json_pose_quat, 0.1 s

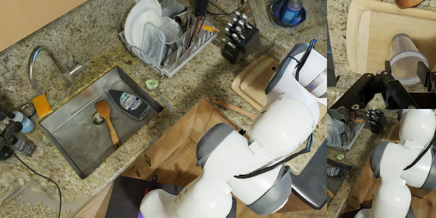R 584 -440 272, 23 -13 -97, 47 88 -1, 46. Camera 1 32 1081, 44 8 -90, 18 -98 0
{"arm": {"position": [0.584, -0.440, 0.272], "rotation": [0.127, 0.242, 0.961, -0.035], "gripper": 0.046}}

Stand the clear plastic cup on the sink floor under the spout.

{"arm": {"position": [0.615, -0.464, 0.264], "rotation": [0.101, 0.221, 0.970, -0.020], "gripper": 0.045}}
